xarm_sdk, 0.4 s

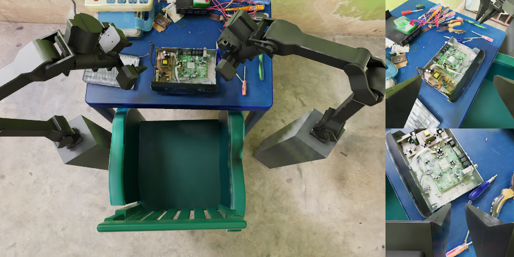R 238 -106 155, 27 40 -88, 83 -56 0, 17. L 186 173 268, 38 -64 -67, -86 -51 -1, 86. Camera -176 10 897, 22 0 -98, -2 -100 -1
right.set_servo_cartesian([237.6, -106.4, 155.2, -180.0, -28.9, 55.7])
right.set_gripper_position(165)
left.set_servo_cartesian([186.3, 172.9, 268.2, -179.1, -48.0, -60.1])
left.set_gripper_position(850)

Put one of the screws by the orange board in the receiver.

right.set_servo_cartesian([232.7, -185.8, 256.1, -180.6, -44.5, 50.9])
right.set_gripper_position(167)
left.set_servo_cartesian([186.3, 172.9, 268.2, -179.1, -48.1, -60.1])
